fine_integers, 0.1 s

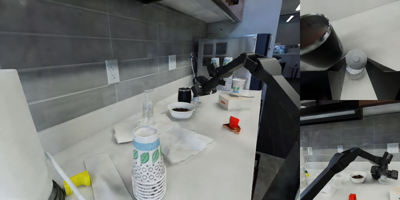R 552 -321 63, 75 -7 -66, -17 -98 -9, 31. Camera 48 534 342, 71 -64 -29, -68 -74 -5
55201,-32100,6280,-28386,3005,-12956,3137

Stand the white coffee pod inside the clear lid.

55332,-32137,5031,-28377,3016,-12965,2477
